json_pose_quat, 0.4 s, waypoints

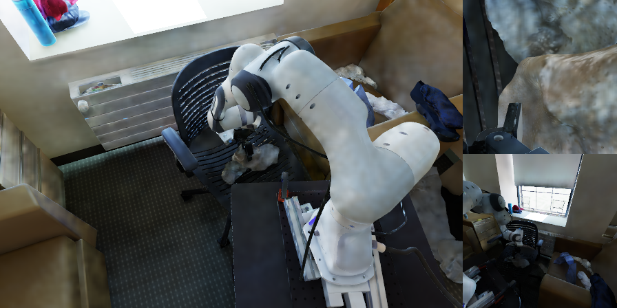R 443 215 26, -34 -14 -93, 87 34 -36, 88. Camera -266 313 1147, 54 -3 -84, -6 -100 0
{"arm": {"position": [0.443, 0.215, 0.026], "rotation": [0.103, -0.552, -0.813, 0.154], "gripper": 0.088}}

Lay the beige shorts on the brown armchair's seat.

{"arm": {"position": [0.449, 0.215, 0.023], "rotation": [0.097, -0.549, -0.817, 0.144], "gripper": 0.033}}
